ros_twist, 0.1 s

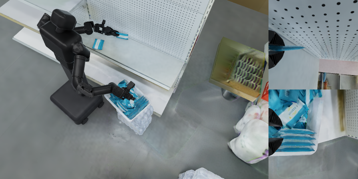R 113 -674 -22, 42 -18 -89, -5 -98 17, 24. L 557 -94 58, 44 -88 -16, -89 -45 0, 9. Camera -527 -1177 1715, 37 28 -89, 64 -77 2

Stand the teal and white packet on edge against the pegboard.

right_twist: {linear: {x: -0.020, y: -0.030, z: -0.172}, angular: {x: 0.01, y: -0.02, z: -0.16}}
right_gripper: {position: 0.024}
left_twist: {linear: {x: 0.002, y: -0.005, z: 0.013}, angular: {x: 0.00, y: 0.00, z: 0.00}}
left_gripper: {position: 0.000}
